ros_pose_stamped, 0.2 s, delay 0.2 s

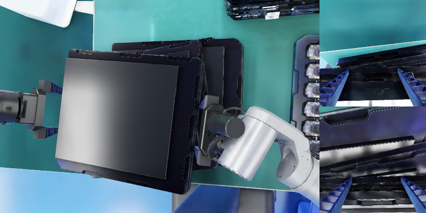R 274 -44 106, 5 44 -90, -99 12 0, 103. L 314 370 109, -4 -39 -92, 99 -11 0, 103. Camera 309 -203 924, 2 31 -95, 1 -95 -31
right_pose: {position: {x: 0.2742, y: -0.0441, z: 0.1064}, orientation: {x: -0.647, y: 0.729, z: 0.151, w: 0.167}}
right_gripper: {position: 0.1034}
left_pose: {position: {x: 0.3143, y: 0.3704, z: 0.1094}, orientation: {x: 0.731, y: 0.653, z: -0.148, w: 0.134}}
left_gripper: {position: 0.1034}

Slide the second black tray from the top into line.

right_pose: {position: {x: 0.2826, y: -0.0391, z: 0.1103}, orientation: {x: -0.659, y: 0.715, z: 0.158, w: 0.169}}
left_pose: {position: {x: 0.3089, y: 0.3587, z: 0.1115}, orientation: {x: 0.721, y: 0.662, z: -0.153, w: 0.141}}
